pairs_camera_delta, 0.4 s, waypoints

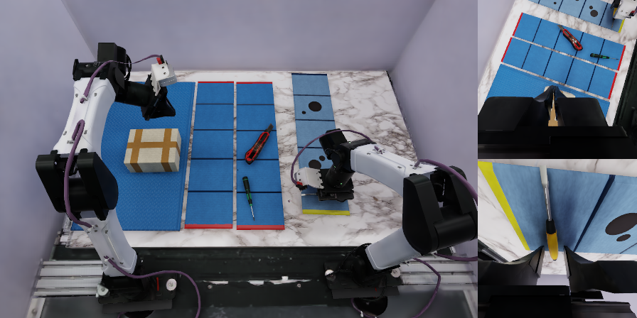R 309 103 895, 0 50 87, -4 -87 50, 42. L -191 -137 808, 76 6 65, 34 82 -47, 0. Camera 851, 0 -49 -87

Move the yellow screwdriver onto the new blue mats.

R: position x=-2 y=-8 z=-14 rotation rx=-0.1 ry=-0.1 rz=+0.1 grip=-42 | L: position x=+0 y=+0 z=+1 rotation rx=-0.2 ry=-0.1 rz=+0.2
